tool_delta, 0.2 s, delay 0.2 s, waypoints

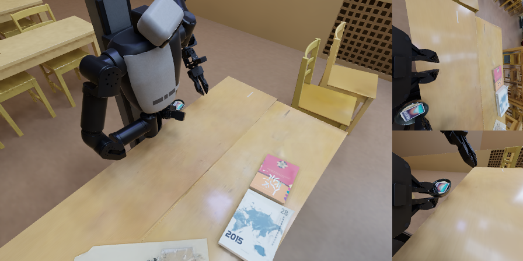R -133 985 1093, 25 64 73, -22 77 -60, 6. L 51 925 1190, 41 79 -46, -75 0 -66, 20. Camera 1017, 0 73 69, 100 0 0

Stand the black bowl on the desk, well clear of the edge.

R519507490499501497494 L500500500500499499499
